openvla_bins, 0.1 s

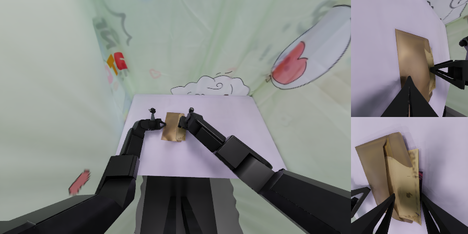R 52 67 663, -29 34 90, 93 34 17, 55. L -74 51 674, 72 3 70, 69 -16 -71, 0. Base. Camera 629, 0 -50 -87

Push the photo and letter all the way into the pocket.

115 131 126 127 124 126 138 127 128 128 128 128 128 0 128 128 128
